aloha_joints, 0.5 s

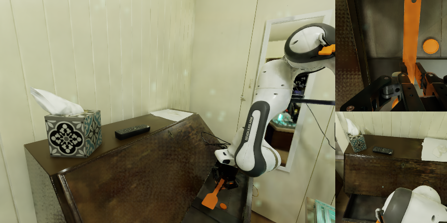R joints -23 26 18 -159 10 200 -112, 408 -23 127, 25 5 -97, -96 -11 -26, 19. Camera 190 591 634, 69 -69 -22, -70 -72 6
[-0.397, 0.452, 0.321, -2.781, 0.166, 3.493, -1.963, 0.21]

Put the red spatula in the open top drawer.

[-0.346, 0.687, 0.256, -2.708, 0.166, 3.663, -2.000, 0.00]
